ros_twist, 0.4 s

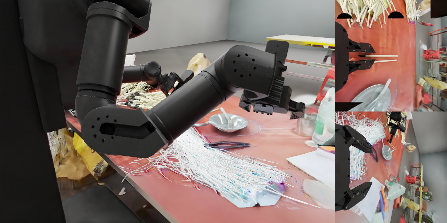R 372 -438 231, 74 34 -58, 41 -91 -3, 108. L 583 46 22, 63 -1 -78, -1 -100 1, 23. Camera -306 -758 528, 60 69 -39, 75 -66 0

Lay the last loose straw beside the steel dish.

right_twist: {linear: {x: 0.000, y: 0.000, z: 0.000}, angular: {x: 0.00, y: 0.00, z: 0.00}}
right_gripper: {position: 0.108}
left_twist: {linear: {x: -0.040, y: 0.058, z: 0.097}, angular: {x: 0.03, y: 0.00, z: -0.50}}
left_gripper: {position: 0.075}
